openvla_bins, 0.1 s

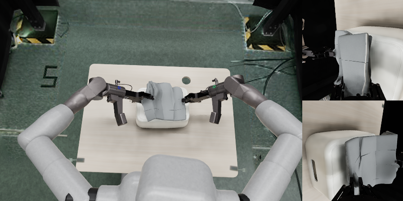R 161 2 1208, -77 24 60, -64 -24 -73, 9. L -13 -5 1188, 81 18 56, -59 29 76, 46. Camera 1286, 0 -35 -94

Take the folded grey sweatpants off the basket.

128 136 123 128 128 128 0 128 135 123 128 128 128 0
